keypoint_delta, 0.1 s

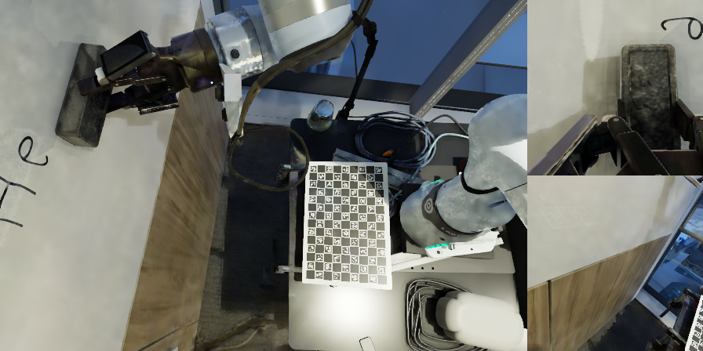R -217 375 227, -92 1 -39, 2 -100 -6, 47. Camera 838, 0 95 30, 100 0 0

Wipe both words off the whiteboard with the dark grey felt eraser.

R496468493503463497500544502
